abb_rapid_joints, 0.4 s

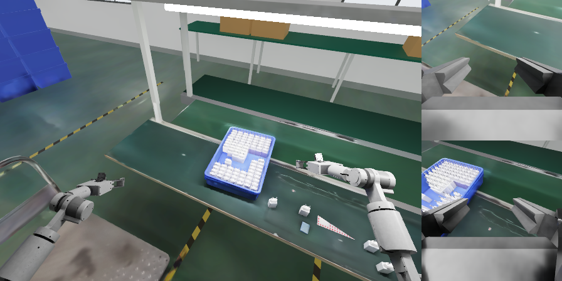R joints 107 -84 -65 -81 12 52 -8, 748 -455 222, 75 -1 -66, 0 -100 1, 74. L joints 79 96 -97 -81 12 43 -17, 689 473 161, 74 -1 -67, -1 -100 0, 74. Torso joints 176. Base. Camera 105 -1 956, 74 1 -68, 1 -100 0
T_ROB_R: MoveAbsJ [107.2,-83.6,-65.3,-81.1,12.1,51.8,-7.6], vmax, fine, tool0;
T_ROB_R: g_MoveTo 73.8;
T_ROB_L: MoveAbsJ [79.0,96.3,-97.0,-81.5,11.9,43.3,-17.1], vmax, fine, tool0;
T_ROB_L: g_MoveTo 74.2;
Set_torso [176.0];
Set_base [0.0,0.0,0.0];

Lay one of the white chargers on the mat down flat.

Set_base [17.5,-8.0,1.5];
